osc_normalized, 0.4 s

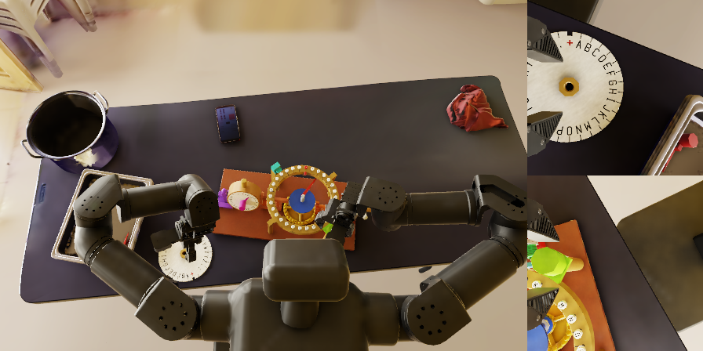R 275 -133 165, -1 0 -100, 41 91 0, 56. L 237 332 76, -10 24 -97, 92 39 0, 61. Camera -47 52 1351, 39 2 -92, 1 -100 -2

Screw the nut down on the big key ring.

[-0.002, -0.004, 0.000, -0.004, 0.004, 0.660, -0.07, 0.000, 0.000, 0.000, 0.000, 0.000, 0.000, -0.14]
